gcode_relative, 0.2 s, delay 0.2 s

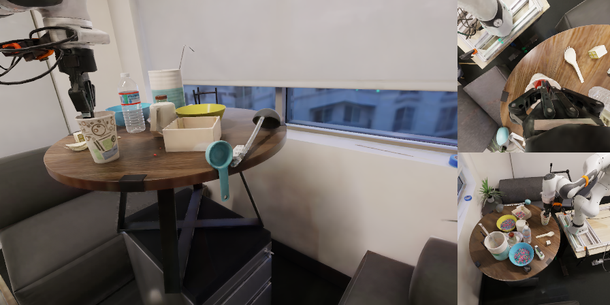R 343 17 99, -4 3 -100, 59 81 0, 6. Camera 95 -598 223, 73 57 -37, 60 -80 -6

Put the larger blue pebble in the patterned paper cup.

G91 G1 X0.0 Y0.0 Z0.0 A0.0 B0.0 C-0.3 S0.2
